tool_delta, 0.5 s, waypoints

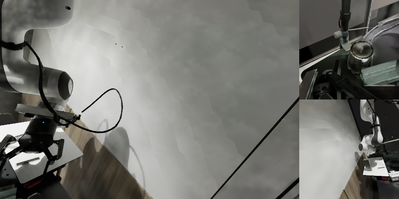R -191 412 261, 35 57 -74, -91 0 -42, 89. Camera 522, 11 24 96, 90 -43 0

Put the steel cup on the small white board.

R495499529500500500499
